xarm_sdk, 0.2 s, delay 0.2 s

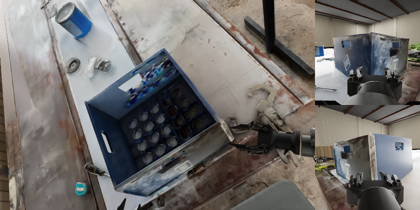R 378 -132 110, 66 75 -4, 75 -66 -4, 56. L 362 279 125, 70 -71 -4, -71 -70 -1, 62. Camera 120 -111 863, 57 16 -81, -40 -81 -44
right.set_servo_cartesian([378.3, -132.4, 109.5, -135.0, -87.0, 3.6])
right.set_gripper_position(537)
left.set_servo_cartesian([362.2, 278.9, 125.4, -164.7, -87.4, -60.6])
left.set_gripper_position(593)

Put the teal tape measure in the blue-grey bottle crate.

right.set_gripper_position(532)
left.set_servo_cartesian([402.3, 351.5, 128.7, -143.9, -64.1, -90.8])
left.set_gripper_position(582)
